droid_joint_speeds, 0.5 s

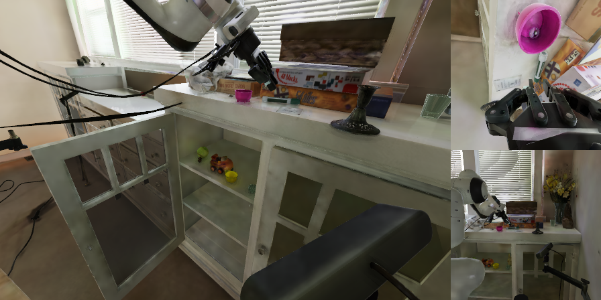R joints -3 15 -10 -98 -42 137 103, 717 -240 62, 35 -56 -75, 93 12 35, 27. Camera 116 -371 136, 81 38 -46, 44 -90 3

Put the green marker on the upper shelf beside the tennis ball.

[0.00, 0.07, 0.00, 0.02, -0.01, 0.04, 0.03, 0.69]
